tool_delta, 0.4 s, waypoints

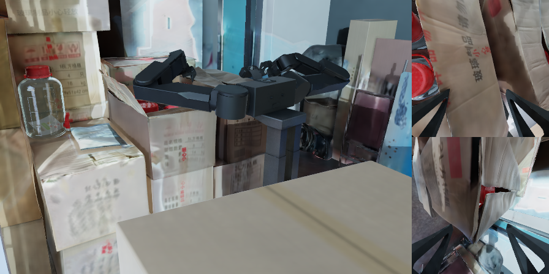R 306 372 1897, -52 62 59, -39 -78 49, 99. L -119 374 1834, 11 85 52, 93 -26 24, 100. Camera 1343, 0 34 94, 100 0 0

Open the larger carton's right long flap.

R500500500500500500500 L524558479498499502499
